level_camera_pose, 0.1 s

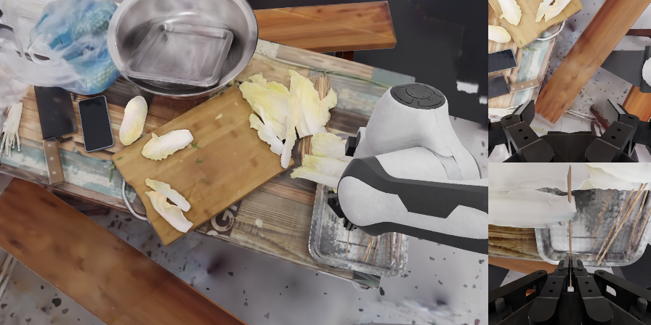R 210 757 174, -5 95 -30, 99 0 -17, 2. L -372 543 169, -1 100 1, 8 1 -100, 85. Camera 869, 0 93 37, 100 0 0
R553689294495595470599500483002 L407636292499600501508501400085

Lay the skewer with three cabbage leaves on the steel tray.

R563688291493596474599503484001
